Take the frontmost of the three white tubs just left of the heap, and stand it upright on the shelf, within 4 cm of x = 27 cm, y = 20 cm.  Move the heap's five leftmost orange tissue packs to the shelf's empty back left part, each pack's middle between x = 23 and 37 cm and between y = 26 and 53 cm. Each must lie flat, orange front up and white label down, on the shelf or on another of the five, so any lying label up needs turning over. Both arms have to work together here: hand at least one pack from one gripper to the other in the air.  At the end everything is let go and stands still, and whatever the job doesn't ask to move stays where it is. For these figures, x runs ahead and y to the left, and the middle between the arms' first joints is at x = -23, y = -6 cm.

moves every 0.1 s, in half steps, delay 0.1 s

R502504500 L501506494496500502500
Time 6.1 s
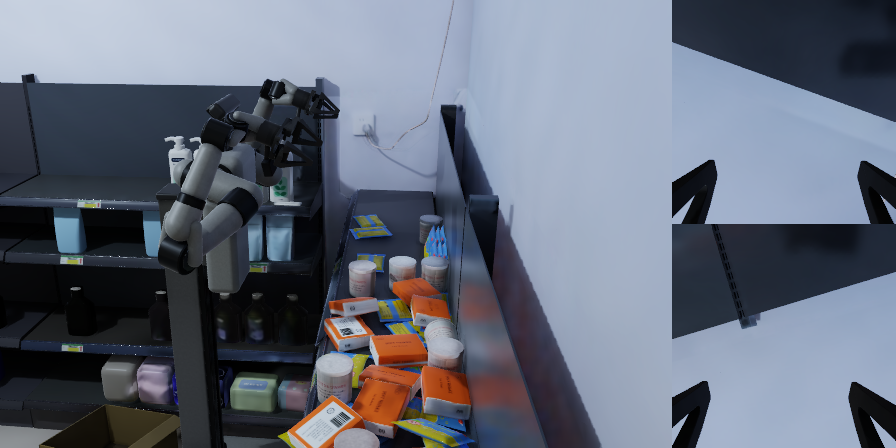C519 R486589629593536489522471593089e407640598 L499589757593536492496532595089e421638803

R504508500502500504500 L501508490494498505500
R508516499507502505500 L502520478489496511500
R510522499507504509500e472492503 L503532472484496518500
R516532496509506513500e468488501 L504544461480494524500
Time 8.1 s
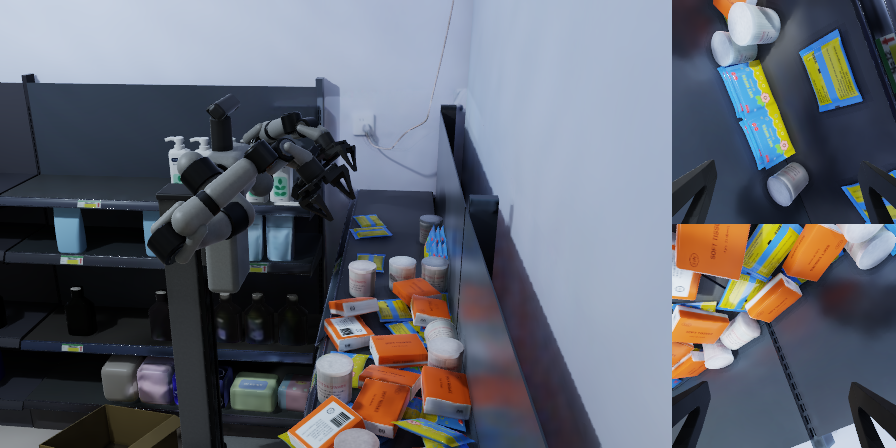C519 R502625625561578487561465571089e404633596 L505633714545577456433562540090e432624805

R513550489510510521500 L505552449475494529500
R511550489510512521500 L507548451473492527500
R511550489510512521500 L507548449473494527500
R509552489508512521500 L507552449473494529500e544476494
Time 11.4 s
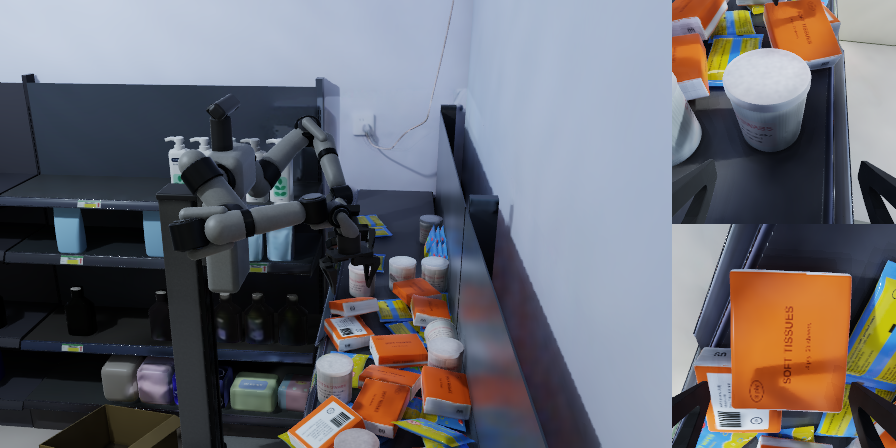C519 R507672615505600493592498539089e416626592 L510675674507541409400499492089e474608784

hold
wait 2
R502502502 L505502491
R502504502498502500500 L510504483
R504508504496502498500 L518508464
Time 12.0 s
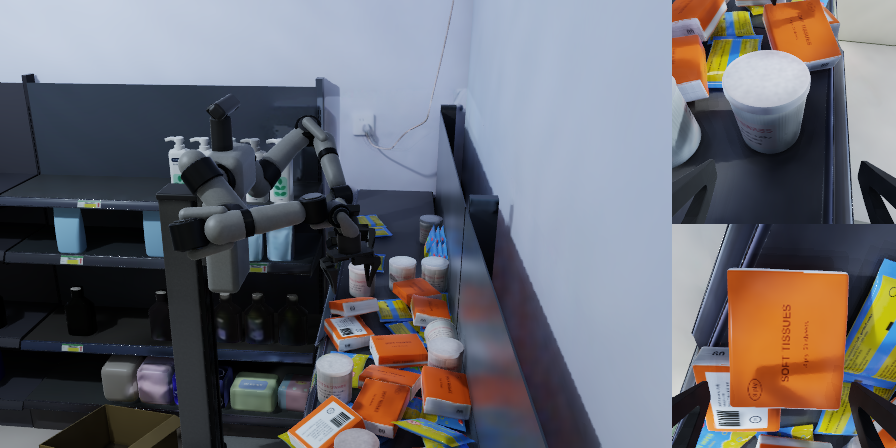C519 R507672615506600493592497538089e416626592 L510675673507541409400500493089e475608783

R504512504 L523512451498500500500e542488437
R505514506496502500500 L514522444e543492429
R504518504494502501500 L509530447
R502518504 L509528451
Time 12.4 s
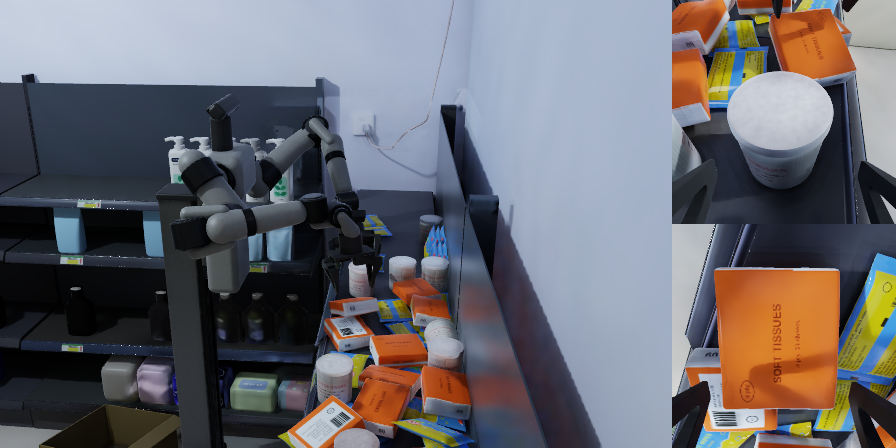C519 R509672615508599490593496536089e417626592 L514676663507540409400500493089e482607773

R498516502 L503526449
R498512500 L496528456
R498508500 L498522464
R498508500 L500512480500500502460
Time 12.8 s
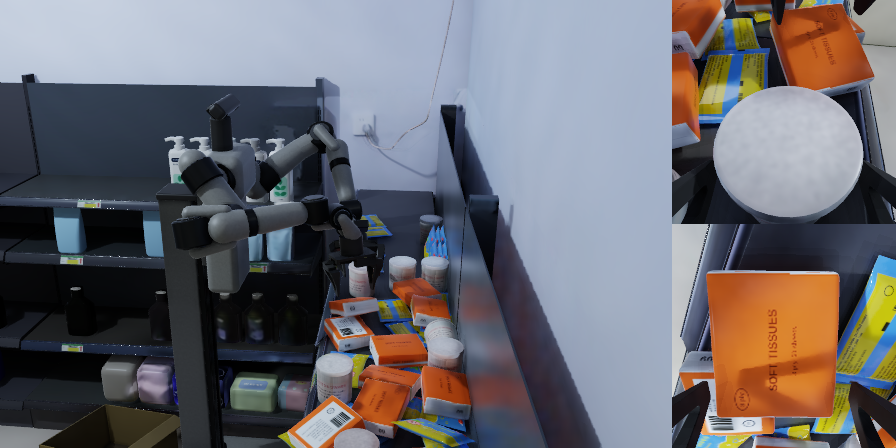C519 R509674616508599489593496537089e417625592 L515680654507541409400500493089e486610764

R498506498 L499512494500500502460
R498506498 L500508500500500500460
R498506498 L500508502502500500460
L498508500502500500460
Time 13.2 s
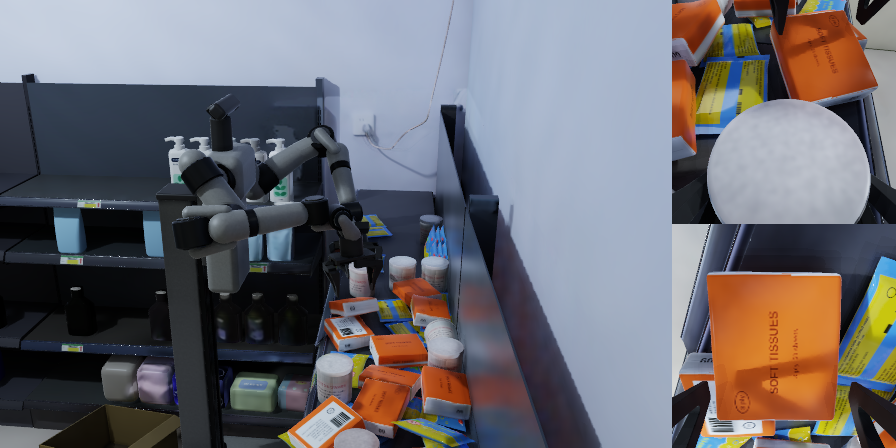C519 R509675616508599489593497537089e417625592 L516680652507540408400500493072e486612764

L498508502502500500460
L498498504
L498484502
L500468502
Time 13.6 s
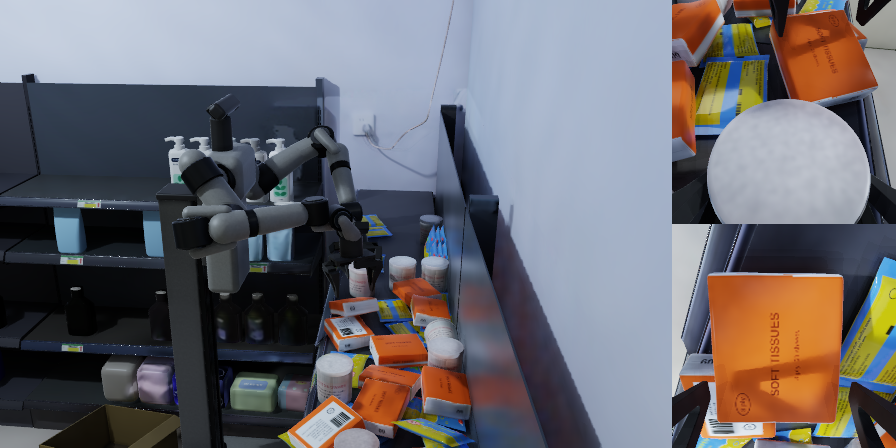C519 R509675616507599489593497537089e417625592 L515680653507540409400500492072e486611764

L500464502e496462498
L502456498e496460496
L504460496
L500474498
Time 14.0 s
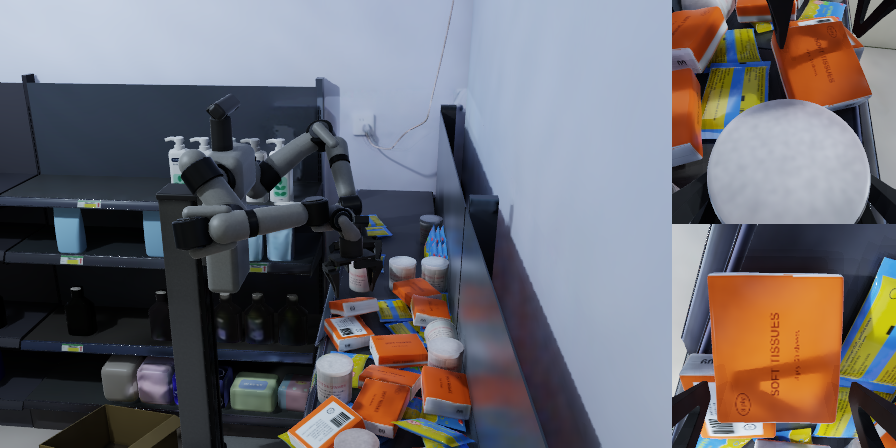C519 R509675616507599489593497537089e417625592 L515675653507541409400500492072e486608764

L500478500
L500474498
L502472498
L500474498
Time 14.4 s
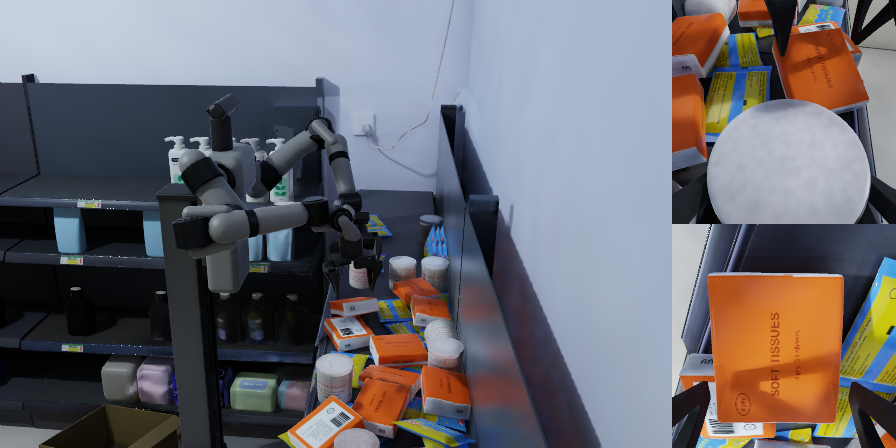C519 R509675616507599489593497537089e417625592 L515672653507541409400499492072e485606765

L500476498
L500478496
L500484496
L500488498
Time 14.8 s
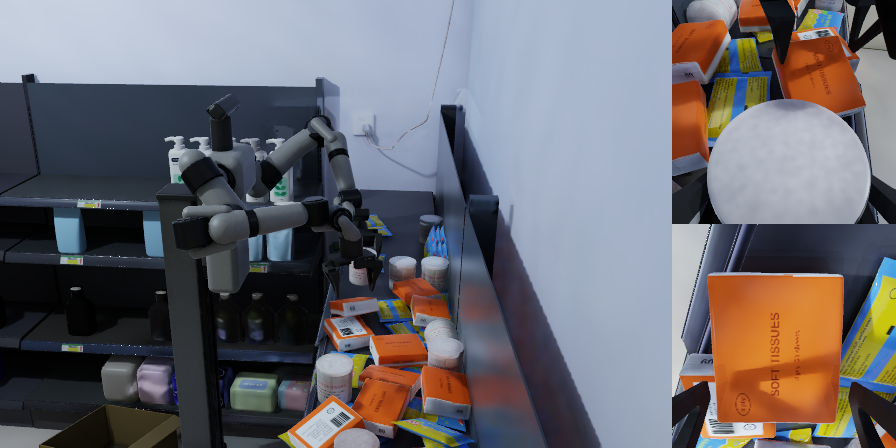C519 R509675616507599489593497537089e417625592 L515671653507541409400500492072e485604765

L500488498
L500488498
L500488498
L500490498
L500494498
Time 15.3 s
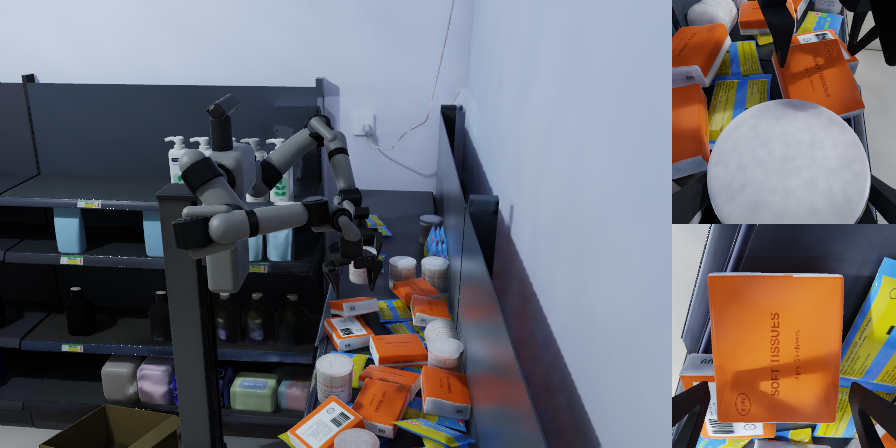C519 R509675616507599489593497537089e417625592 L516670653507541409400500492072e484604766

hold
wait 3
R500506500 L503500510
R502514500 L508502517
R502528498 L516504539
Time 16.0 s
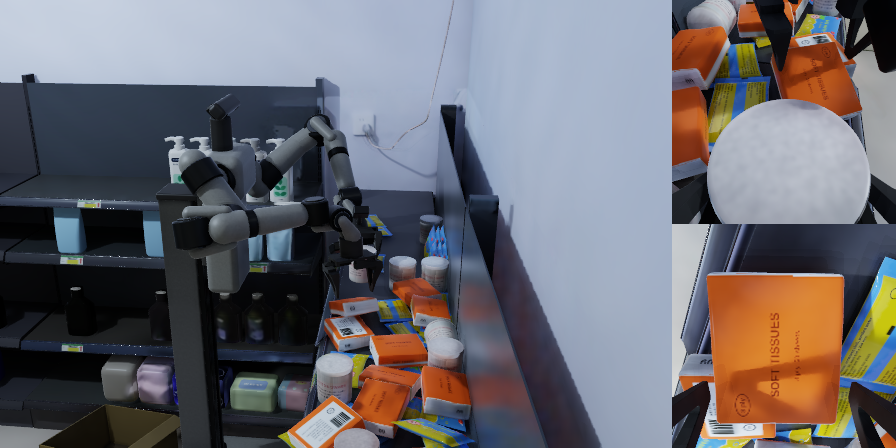C519 R509676616507599489593497537089e417626592 L515669653506540409400499493072e484604767

R502534496 L524506556
R502534498 L527504566500500500490
R500534498 L529502565
R498524498 L529502567498502498490
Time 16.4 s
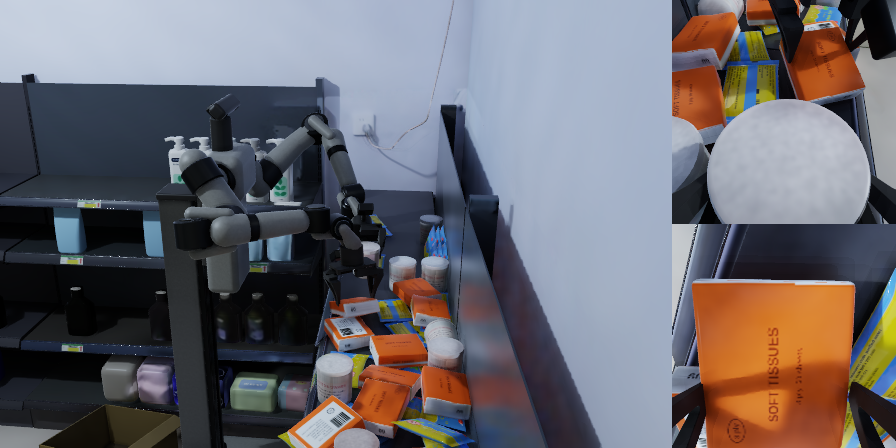C519 R509681615508599489593497538089e418626592 L519670664506541409400499493072e481604773

R498514500 L527502568e481490530
R498510500500502502460e504492496 L529502567e483486526
R498508500500502500460 L527498566500502498490
R500504498500502498460 L527498566
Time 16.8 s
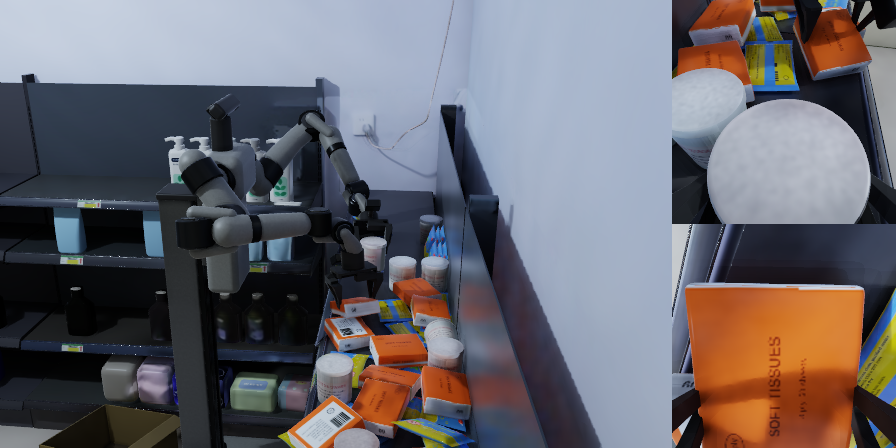C519 R510683615507599488593498537084e419625592 L524672677504541409400498494072e477603780

R498506498502502500460 L531500569500502498490
R498488498500502500460 L533502569
R498472498 L529500567e487492515
R498444500 L529502567e489490511
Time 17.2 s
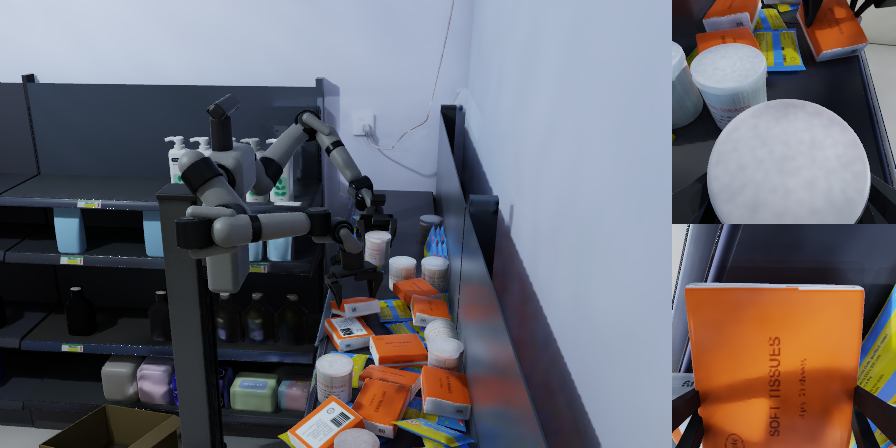C519 R509682615507599488593498536084e418625592 L529672692502540408400498496072e473604786

R500422500 L529502567500502496490
R506436501 L520498540
R504468502 L521502544
R498486502 L520508556e495500507
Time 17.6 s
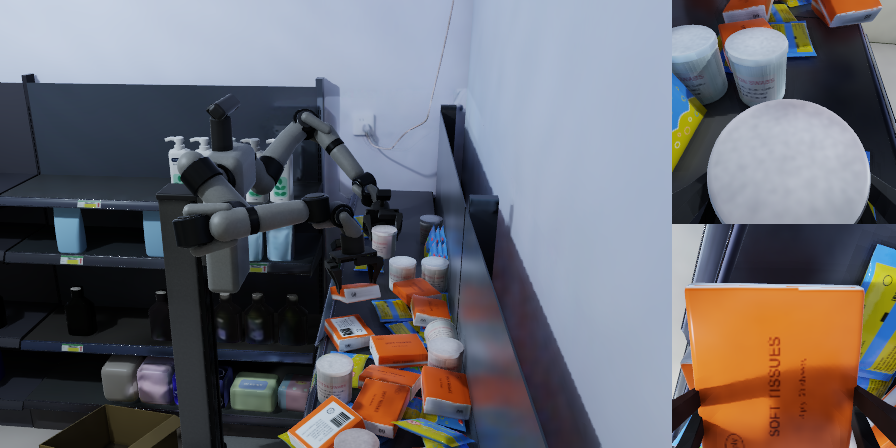C519 R510672615508599488593497536084e418624592 L533672700502540408400499497072e471604788

R498482502 L528510574502500500490e493502509
R498476502 L531504571
R502466504 L529498565500502498490
R502462504 L525506570
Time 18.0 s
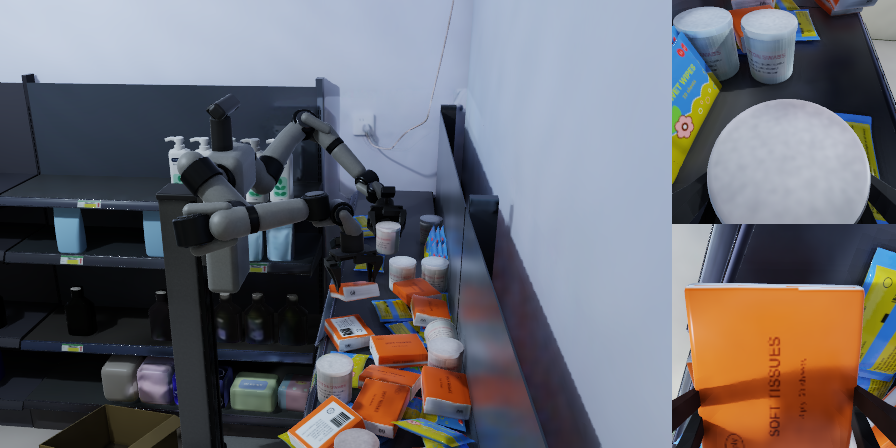C519 R509670615507599488593498536084e418623592 L538672714501540408400500499072e470605790

R505460510 L525512572500500500490
R508460515 L523514570
R510462523 L523516570500500500490
R513466527 L523514570e510516495
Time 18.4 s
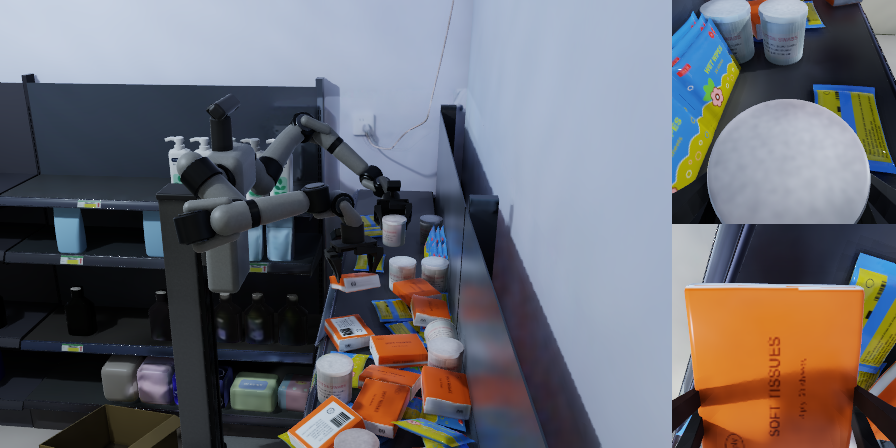C519 R510666617507599489593497536084e420621592 L543672726500540409400501501072e469607791

R513474533 L523516568500500502490e513516491
R516478537 L520522562
R520478542 L517528553
R521480544 L515534547
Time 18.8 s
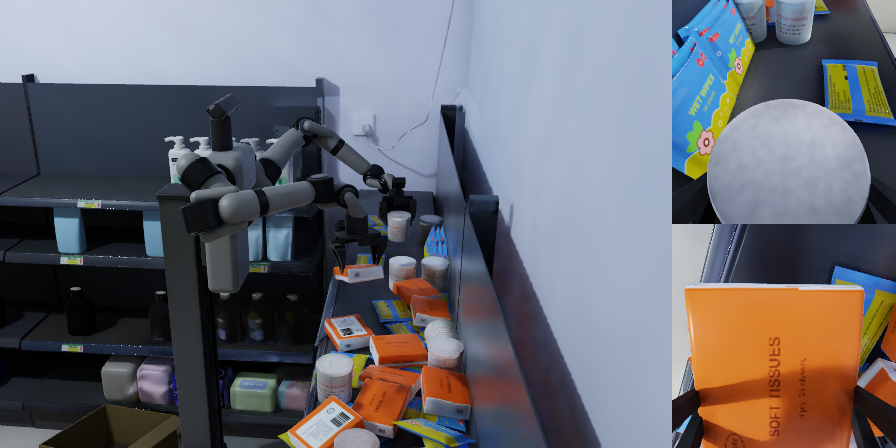C519 R513662624506599489594498535084e425614593 L548675741500540409400500500072e471612790

R519482544 L507538533
R519484544 L504538524e522522478
R519484546 L501530510e524510477
R519482546 L498528502
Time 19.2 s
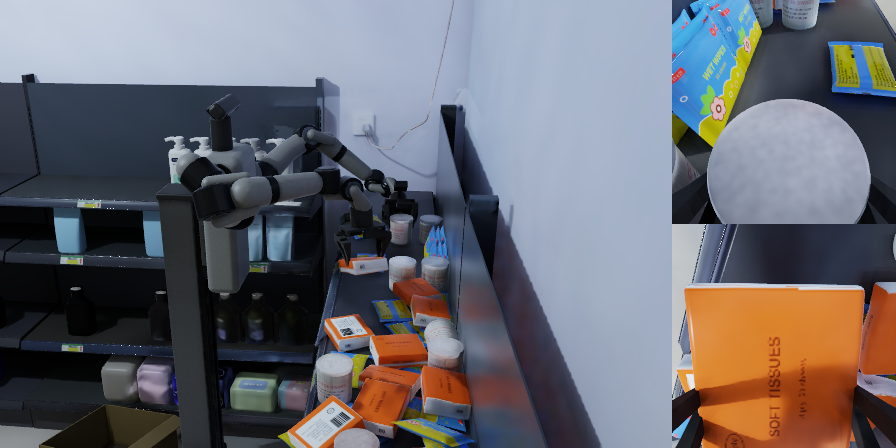C519 R516661632506599489593498536084e431607595 L550680746500540408400500500072e473616788

R519482544 L500516500502502500519
R522482542 L496516502500502500519
R521482544 L494516503500500502518
R519484544e533452529 L496512500e509498491
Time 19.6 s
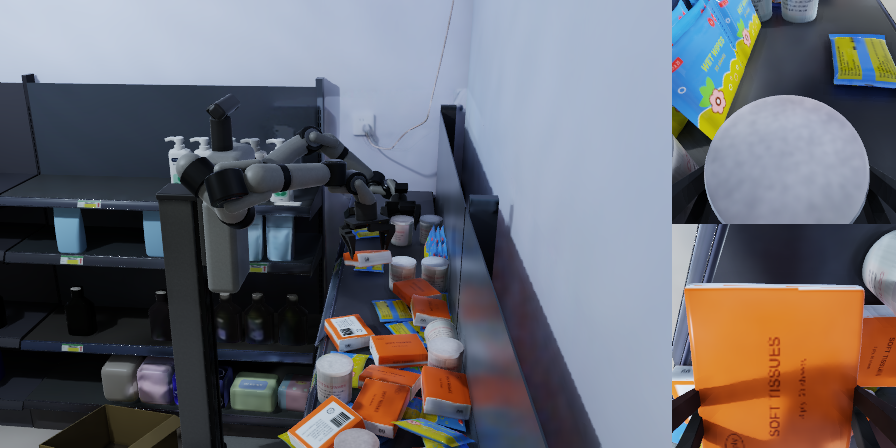C519 R519659641506599488593498536084e438599599 L550681746499540408400501501089e474617787

R518482542e531454529 L499504508e507494493
R518478536 L496504517
R515474533 L499490530
R513468531 L503482546
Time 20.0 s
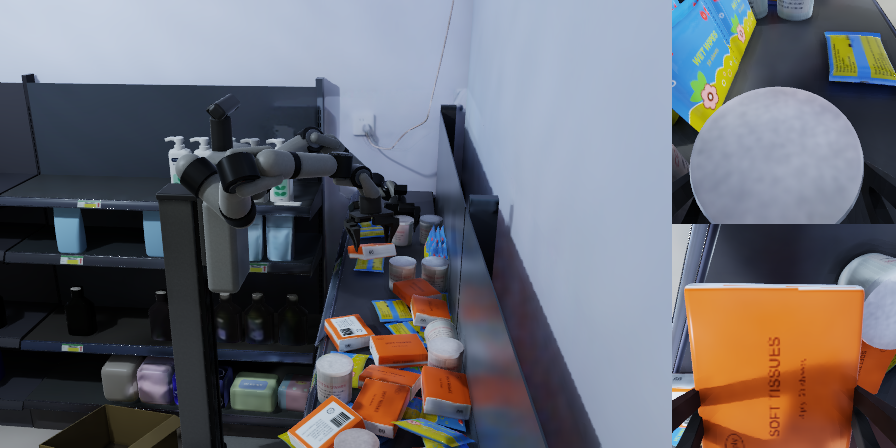C519 R521658647506599488593498536084e443594603 L549682747498540408400499502090e475617786

R510464523 L503476554
R508462519 L503472550
R505466512 L504466536
R501470508e497472512 L504464522
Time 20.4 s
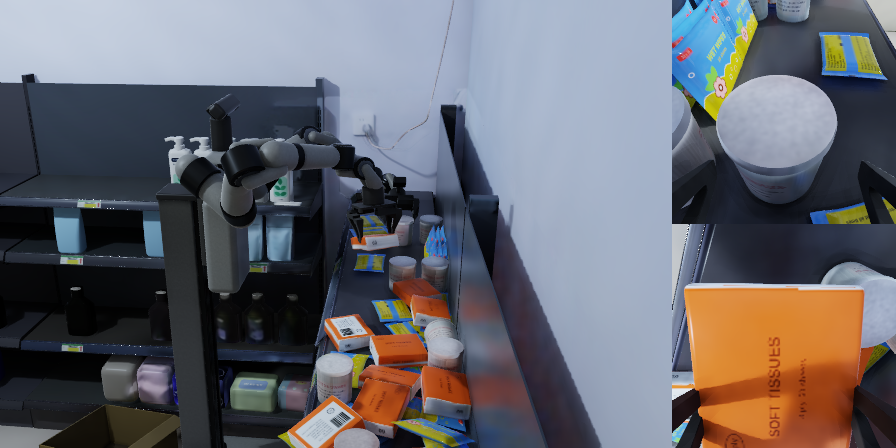C519 R524652651508599488593497536084e445590606 L549676756498540408400499502090e473616789

R499474506e495470511 L503468512
R500476504 L501476508
R501476506 L499476510
R498476504 L497470510
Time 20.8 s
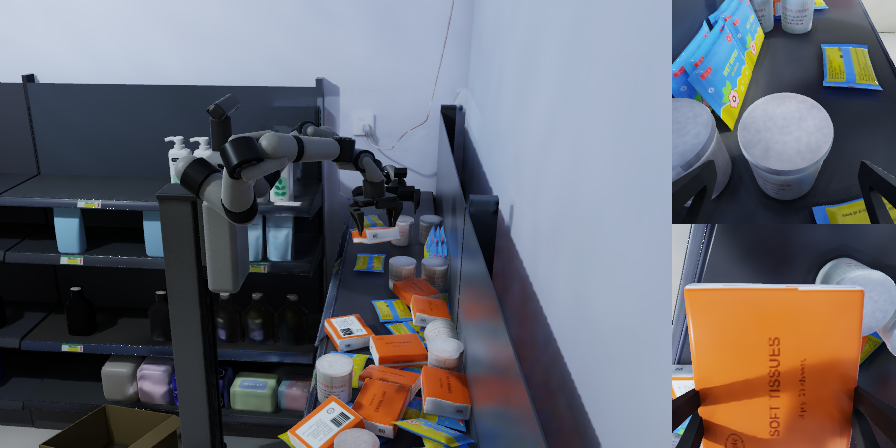C519 R524649651508599488593497536084e444586608 L550670757499539408400501501090e472613790

R498482504 L499478506
R498488504e497486506 L500490504
R498492504e498488504 L496506504
R500490504 L496508504
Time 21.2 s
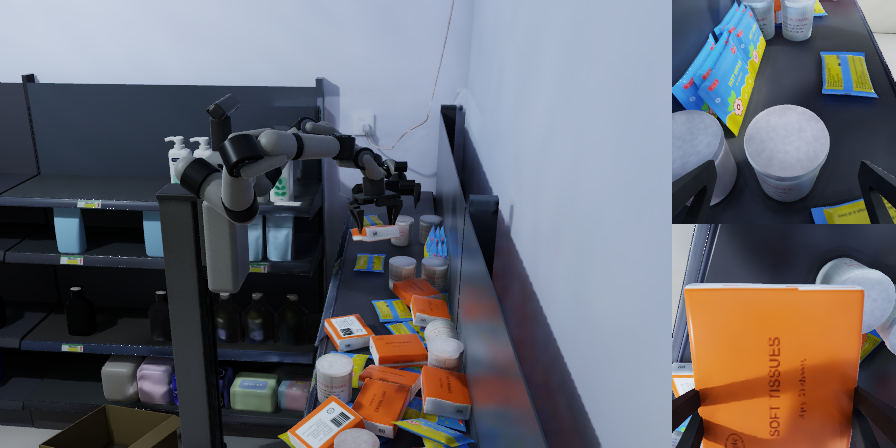C519 R524647651507599488593497535084e444585608 L551666758499539408400501501090e471610790

R501492506 L496508504
R499492506 L496506504
R499494506 L498506502
R500494504 L498504500
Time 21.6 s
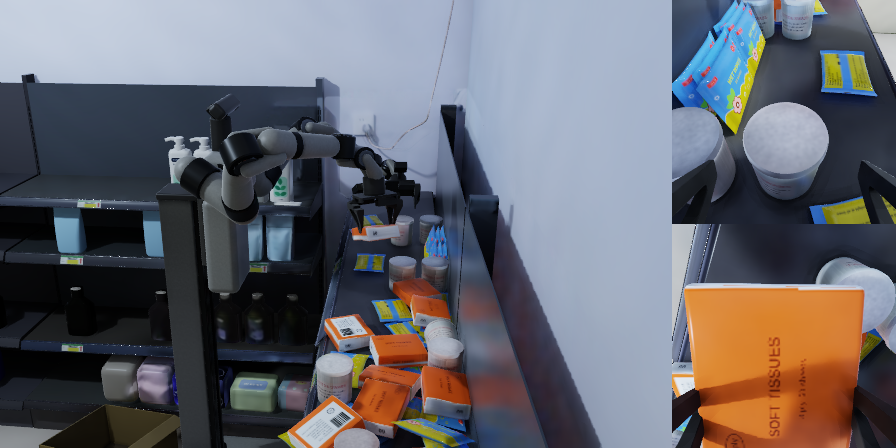C519 R524647651507599488593497536084e444585608 L550666758499540408400500501090e471610790

hold
hold
hold
R500500502502500502490 L498498496502502496470
R500502504504500502490 L495494490501504492470
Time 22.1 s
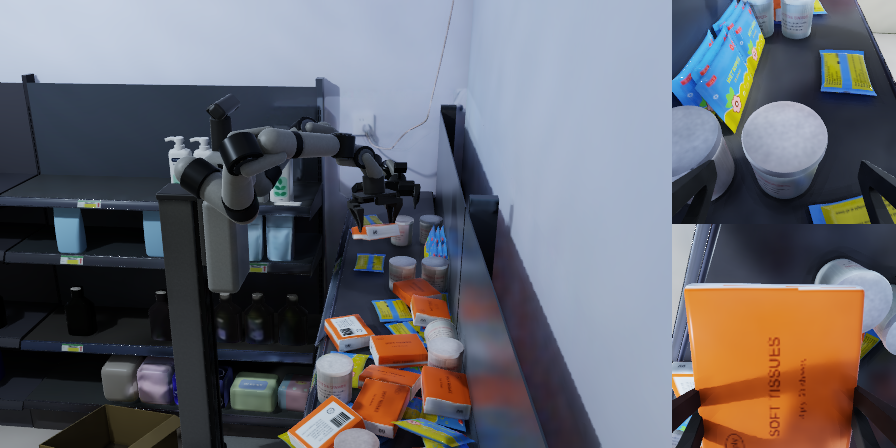C519 R524646651507599489593497536084e444585608 L550667758498540408400500502078e471610790

R505504508508502503490 L492486479502506482482
R505506514511502505490 L493476473501508474500
R506508518513504507490e511496509 L488466461503510468500
R506510521515504509490e513496511 L486464457502512464500
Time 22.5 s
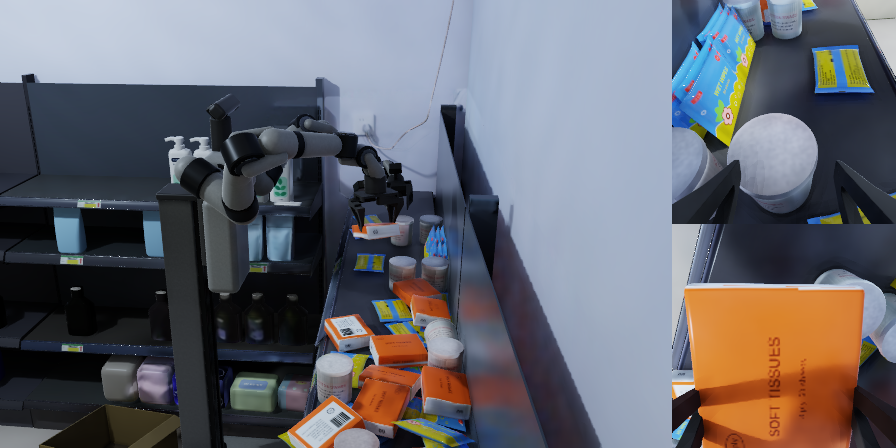C519 R524647654504600495594498535084e445585609 L547665752499543409401514508059e469606791

R510512523519506508490 L485462453502514462500
R513510525521506508490 L487462453504512461500
R509518527523506512490 L483464453504512461500
R509516531523504512490 L483462451502514462500
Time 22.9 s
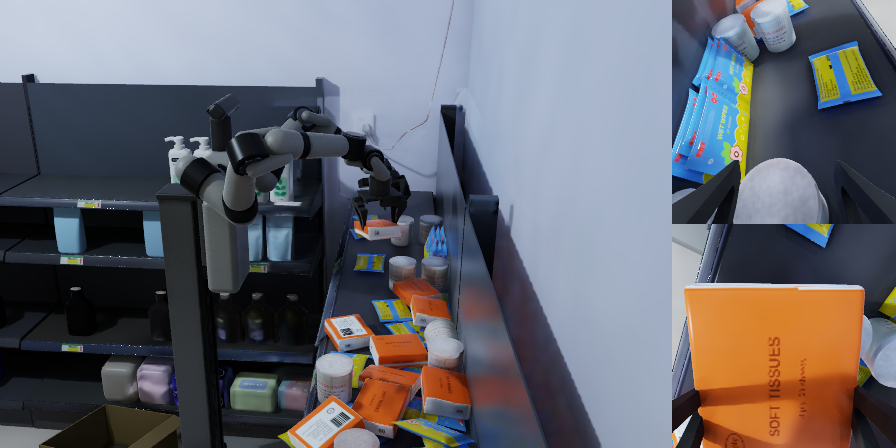C519 R526648659498600509595500532084e448586610 L542660743502545411409538517059e468600791

R511514531523504510490 L483462451502516462500
R511514531521506510490 L481466450504516461500
R511514529521506512490 L481464450504514461500
R511514529523506512490 L483462449502514462500e476488517
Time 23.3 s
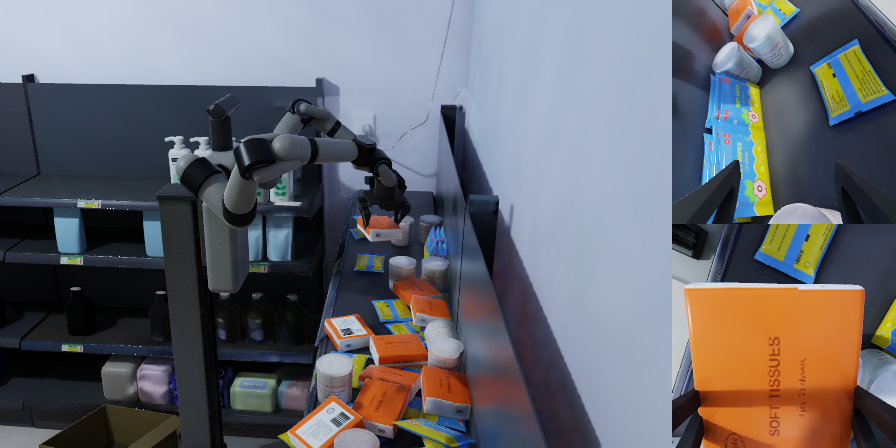C519 R527650665492597522596501529084e452589611 L539656735504548412422556527059e467595790

R511514529523506512490 L485456449502514462500e470500525
R511516531523506510490 L485462455500512462500
R511514531523504510490 L483462453500514462500
R509514531523504512490 L483460451500514462500
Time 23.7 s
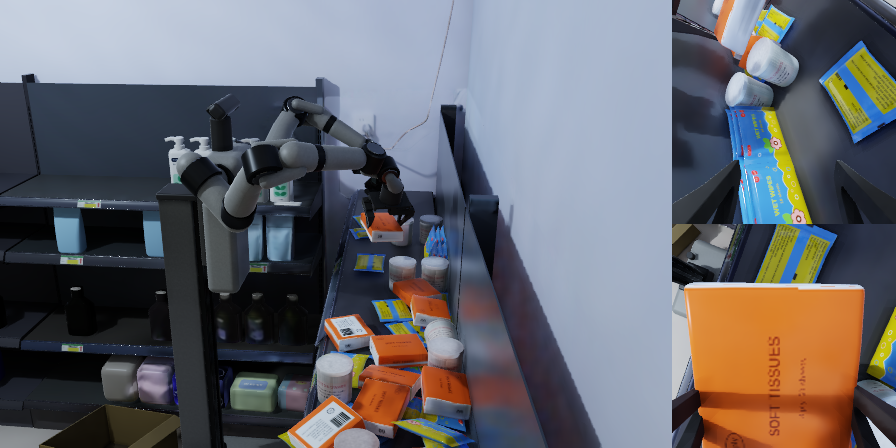C519 R530652672485591540596504526084e456593612 L534650724507549413445575537059e461594794

R509514529521506512490 L483462451502514464500
R509514531521506512490e519512510 L481462452502514464500
R509512531521506510490e517508512 L483466451503512466500
R511512527519506510490 L485472449501512468500
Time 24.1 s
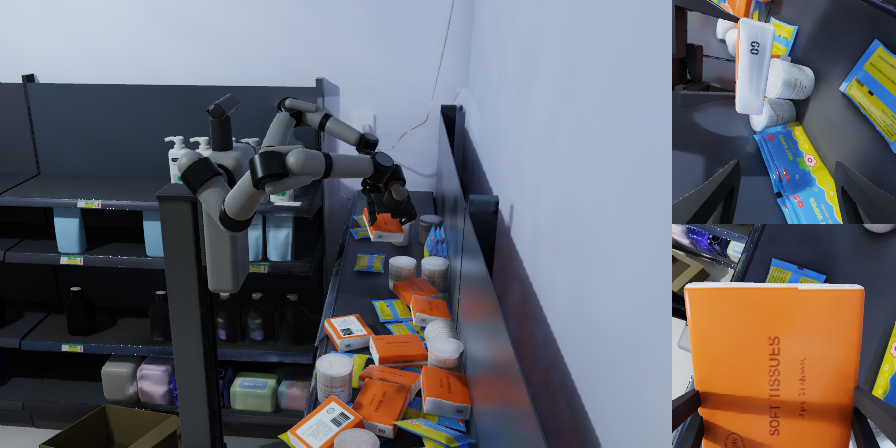C519 R531653678481583552597507524084e459596614 L531645716511550414465583544059e459595796

R507502533515504507490 L493488452500508478500e504510500
R502498536511504505490 L500502458499504488500e513508493
R499494534509502505490 L499518468
R501494528506502503490 L497518472500502498500
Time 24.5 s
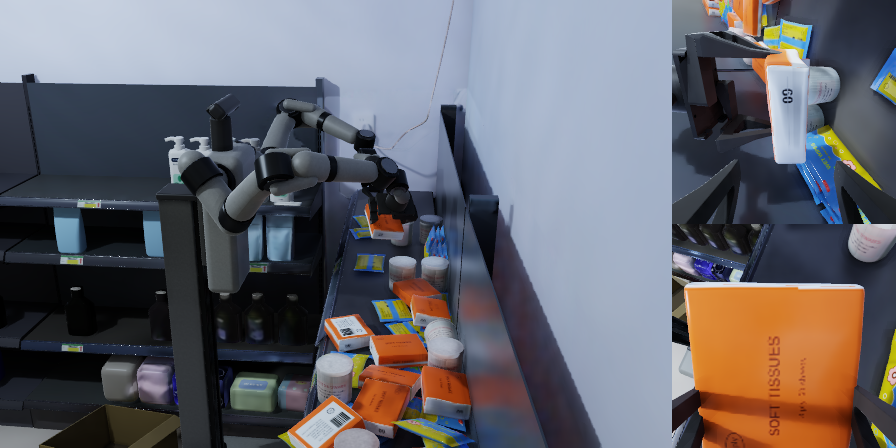C519 R532652685478577560597509523084e462597616 L530642707514549414480587546059e459596796

R502498520504502504490e507486513 L497506474
R500500516e505484512 L500504478
R503498510502502502490 L498506482500502498500
R501496512 L498504484
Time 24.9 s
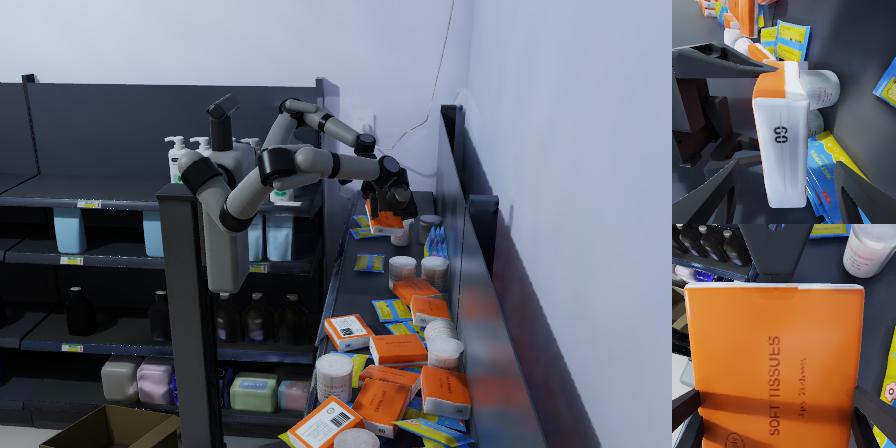C519 R532651689478575563597510522084e463595618 L530644703514549414482587546059e461596794

R501498512 L499502486
R499498514502502502490 L499504486
R501498512 L499502486498502498500
R501500506 L499500488498502498460
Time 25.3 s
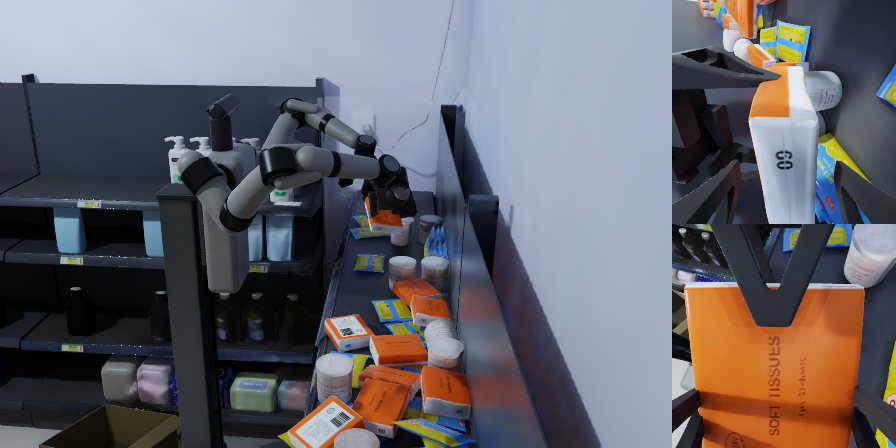C519 R532650692476573564597511523084e464595619 L530645701514549414483587546059e462595793

L499500494498500498460
L500498496498500500460
L500494496498500500470
L498494496498502500470
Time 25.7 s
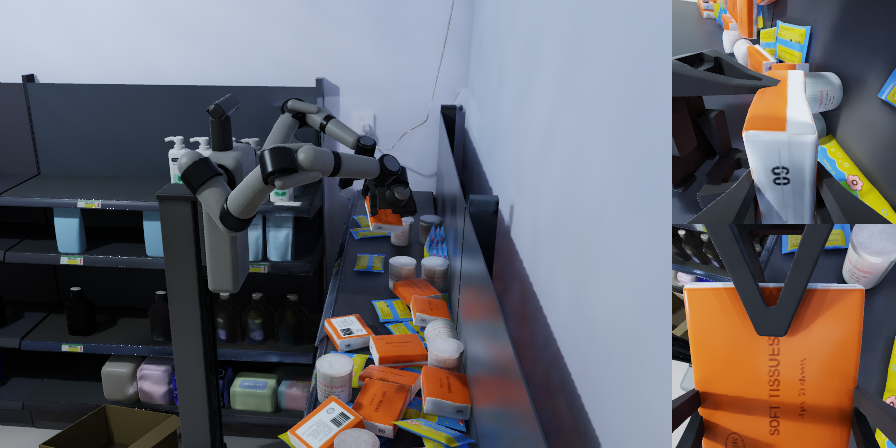C519 R532650692477573564597511522084e464595619 L530646700514549414483587547031e463595792

L498494496498502500470
L500496496
L498496496
L498496496
L498496498
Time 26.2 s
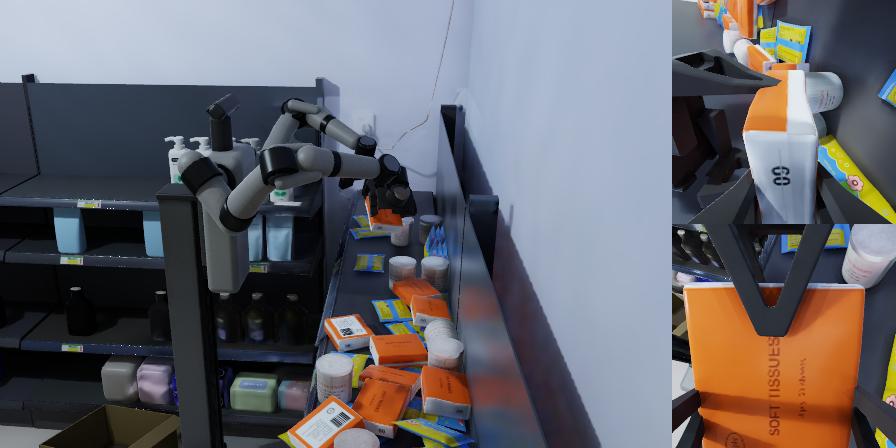C519 R532650692477573564597511522084e464595619 L530646700514549414483587546031e463595792

L500496498
L500496498
L498496498
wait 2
R502498498500500500514
R502496496498500498506
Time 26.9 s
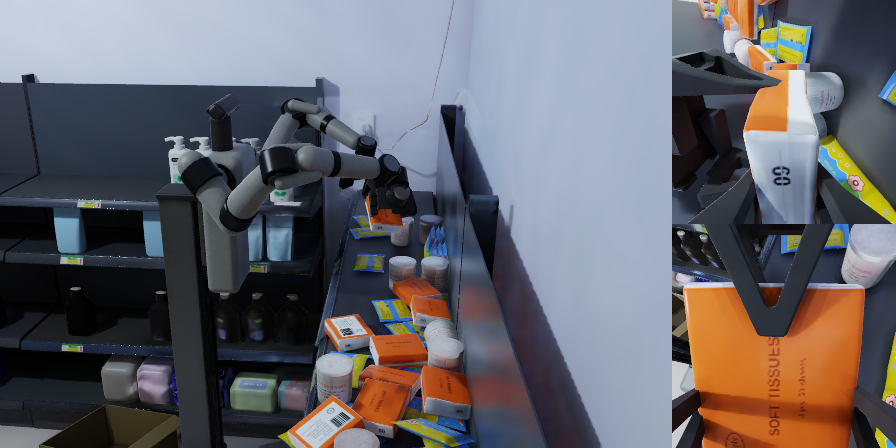C519 R532650692477573564597511522084e464594619 L530646700514549414483587546031e463596792

R503486486494502499506
R508476475490502499500
R508474459486502497500 L500506504502498502490
R507474447484504498500 L505508510504494502490
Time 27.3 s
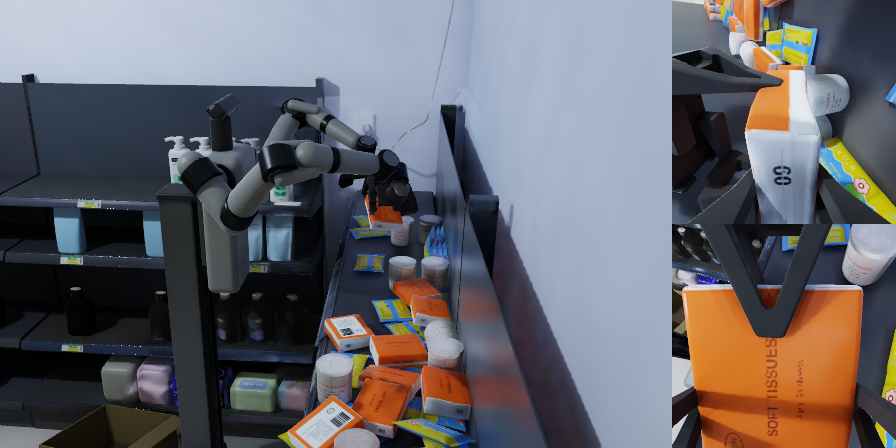C519 R532648690477576561597512521089e463593619 L530644699514546413483588544030e463595792

R505484435484506498500 L516506518508486503490
R505494431483506496500 L525508532511478505490
R495508432484506498500 L540502542509468507490
R484514441484502500500 L542486540507464507490
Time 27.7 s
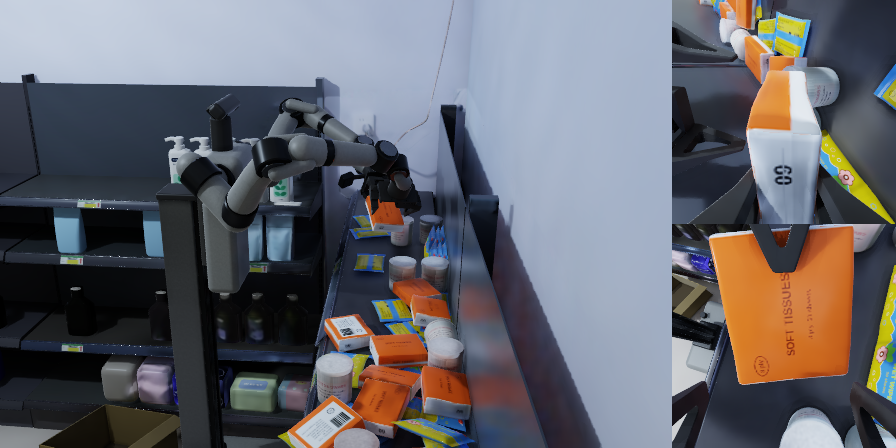C519 R533645678482583554598511516091e459589617 L532646703521551416474585545030e460595794

R482518440482502502500 L545484546509462507490
R484516437480504500500 L543486548509462507490
R484514439480504498500e476500478 L543488550511460509490
R484514441480502498500e478500480 L541488550511460509490e476510519
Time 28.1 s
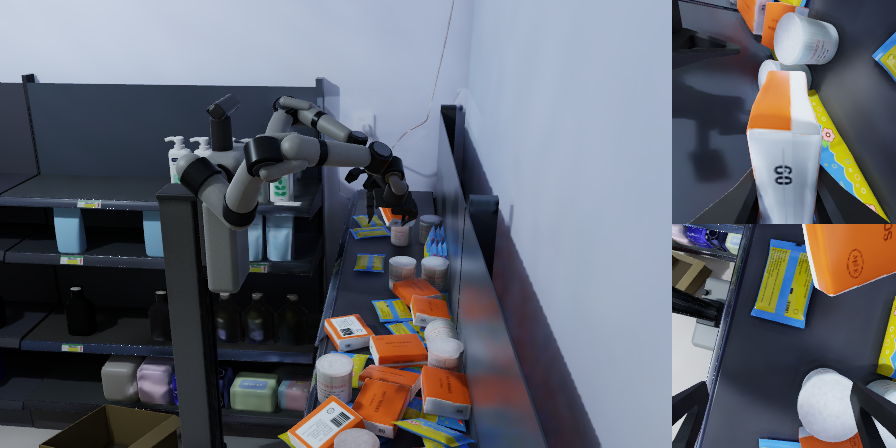C519 R530649669483588544598513513091e455588614 L538644710536557426459581542030e455594798

R484516439480502500500 L539486550511462505490e478514518
R484514441480502500500 L539490552509462505490
R484514439482504500500 L538492554511462505490
R484514439482502500500 L538496558511460505490
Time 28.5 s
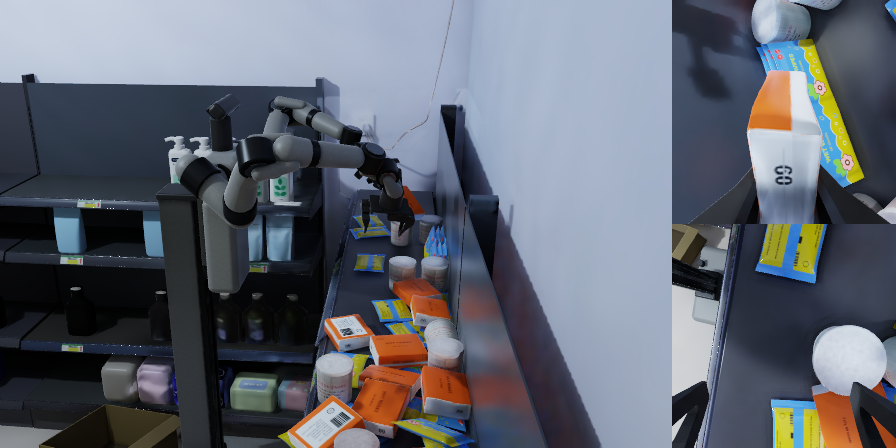C519 R527652658485593533599513509091e451587611 L545643719550564441445576536030e451595800

R484514439484500500500 L534500561511460505490
R484514439484500500500 L533502563513460505490
R484514439486500499500 L529506567512460503490e500496498
R482514442488500501500 L527508568512462501490e502498498
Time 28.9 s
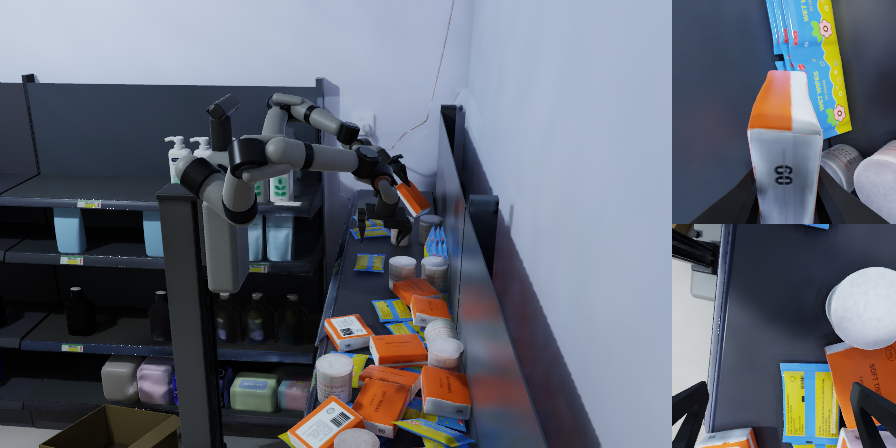C519 R525655647486596522599513507091e447587608 L552643730561569461435572524030e451592799

R482512442490500501500 L525510568510462499490
R482512442490498499500e476498486 L525514572510462499490
R484512443492496499500e476498486 L521518572510464497490
R486510443494496499500 L520522574510464497490
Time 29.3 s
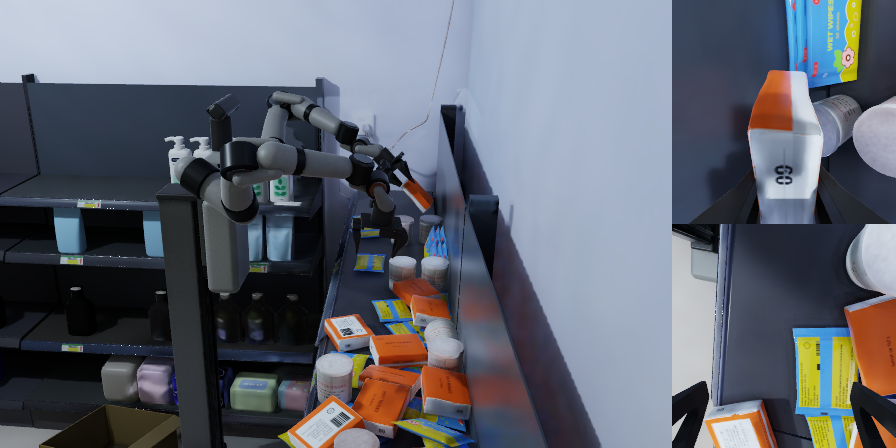C519 R521658635485598516599514506091e443588604 L556644743570570482432572513030e451591798

R486510443496494498500 L518524577508466495490
R482512444496494498500 L516524577508468495490e508522503
R482514446498494498500 L514526581505466493490e507530507
R484510445500494498500e474510485 L512528577503468492490
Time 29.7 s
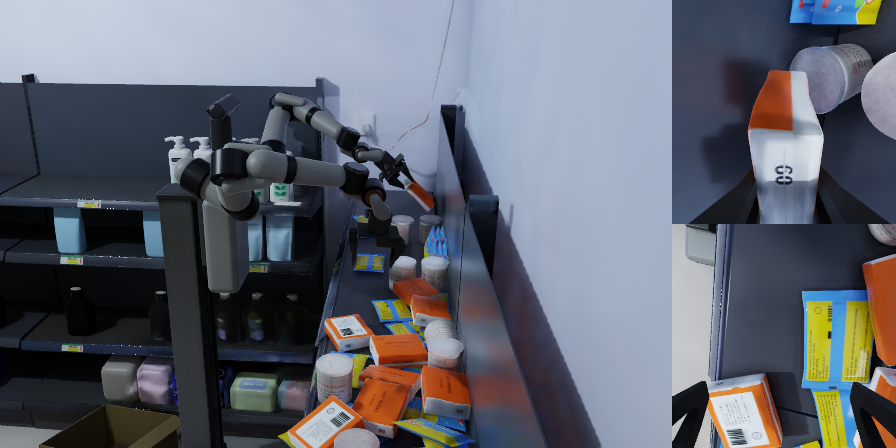C519 R519660624487598512599512509091e438591600 L559648756574567501433574502030e453592798

R484510443502494500500e476508486 L508530578501470492490
R486508443500492498500 L506530578501470492490
R488506443502492496500 L506530580501470490490
R486508439504494498500 L504532578501470490490
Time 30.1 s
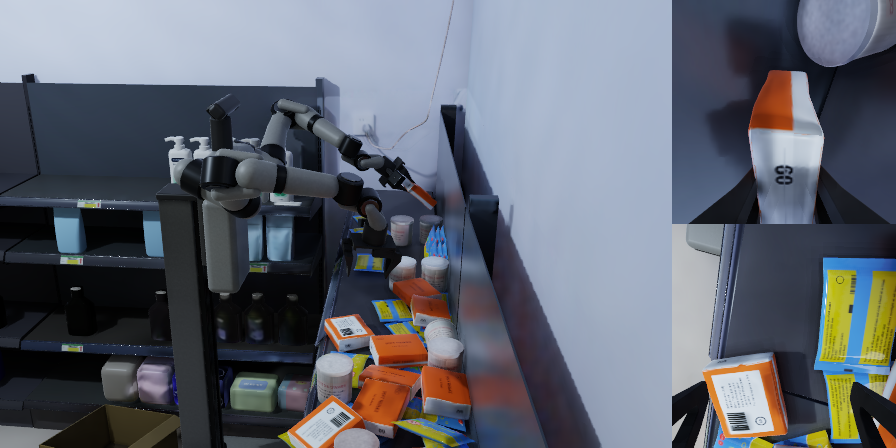C519 R516663613487598512598511515091e433595597 L561653770577561518440579490029e454599800

R484512441506492499500e481514490 L502536578499470492490
R484510443506492497500e487504493 L500534578499472492490
R486508441506492497500 L500536580499472492490
R492504444507490493500 L498536579499474490490
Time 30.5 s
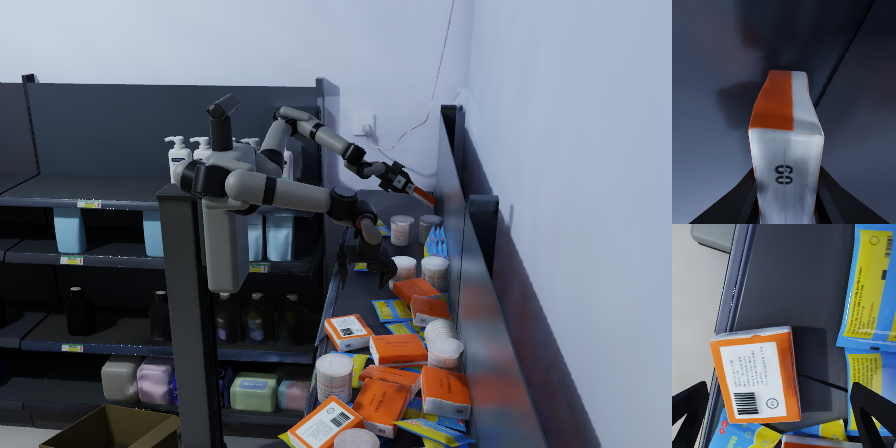C519 R512666603487598517598510520091e430598595 L562658782577556529447583480029e455605801

R486512441508490497500 L497542571499476492490e495552507
R478520442508492499500e504502500 L494548563497478494490e496550504
R482518464504496502500e511484507 L492538543500486500490
R488522477502496502500 L493542527500492502490
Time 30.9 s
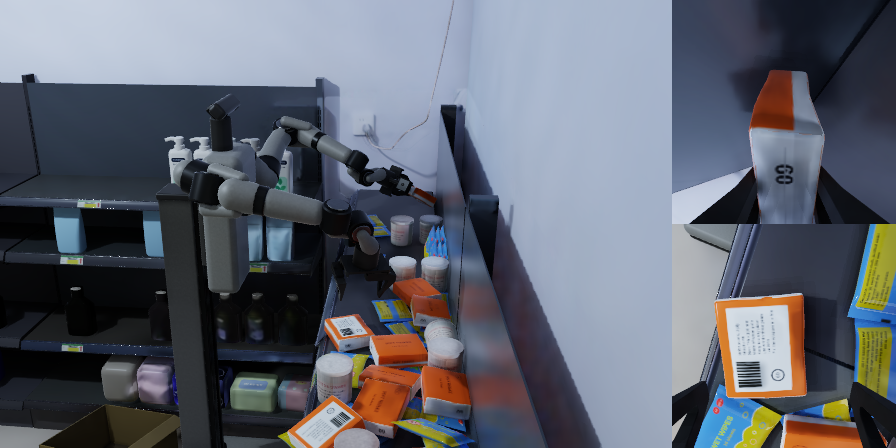C519 R510668592489597522597505525091e429601594 L562664792577551538457586472029e454613802

R497518486504494498500 L497540514
R488536479504496500500 L501534514502496500490
R484538484504498502500e512502503 L495536515502494502490
R489530487504498502500e515492505 L497528514
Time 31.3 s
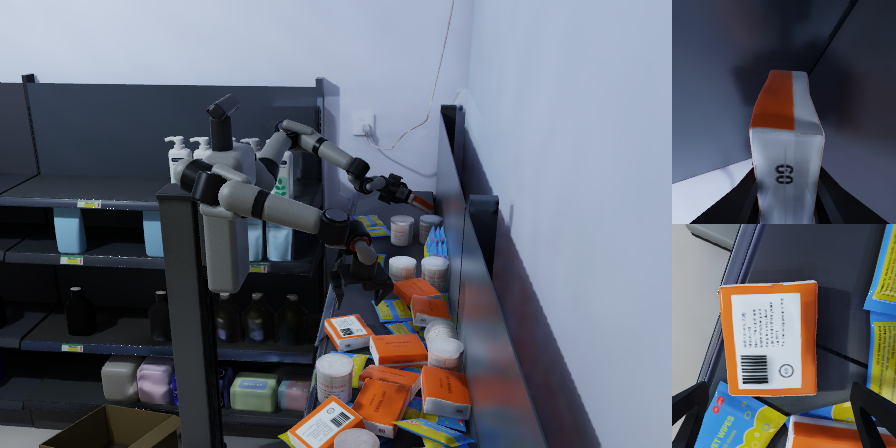C519 R509671590489597524596503529091e430601594 L561671794576552540457585471029e455615801

R491518487 L499520512
R495514490500496500500 L499516512
R493516493 L499514512
R493516491 L501514512
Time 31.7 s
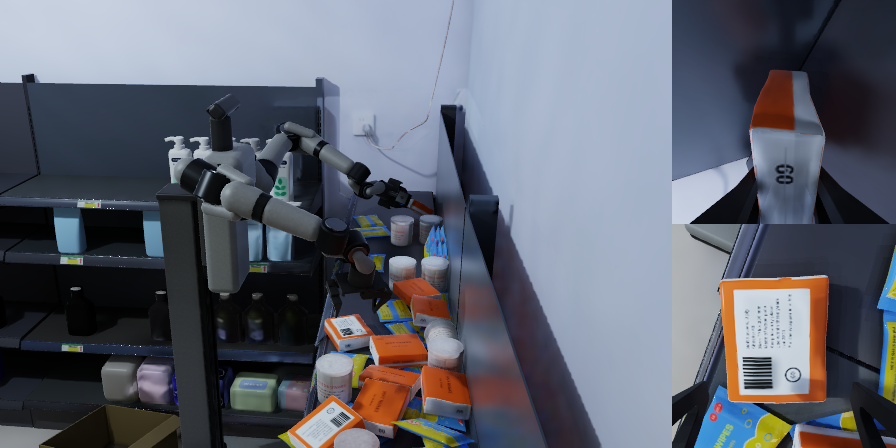C519 R508675588489596526595502530091e432601595 L561675795575552540457585471029e456617801

R493516491502498500500e510496503 L499514512
R493516489e513496505 L499514510
R493512491 L499508510
R494508497 L501504510
